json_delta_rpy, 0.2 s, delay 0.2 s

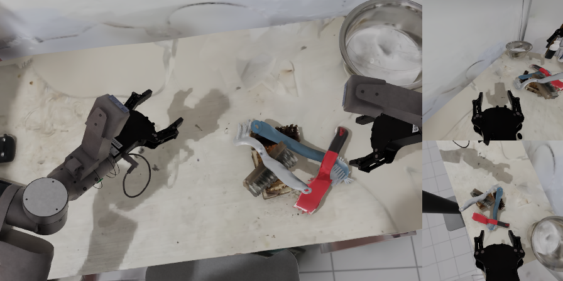R 346 -255 168, 12 38 -92, 95 -30 0, 70. L 440 83 152, 66 -65 -37, -72 -68 -9, 70. Camera 147 -5 850, 31 0 -95, -7 -100 -3

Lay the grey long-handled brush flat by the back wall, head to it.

{"right": {"position": {"x": 5.2, "y": 20.6, "z": -9.4}, "rotation": {"roll": -1.1, "pitch": -2.3, "yaw": 7.5}, "grip": 0.56}}
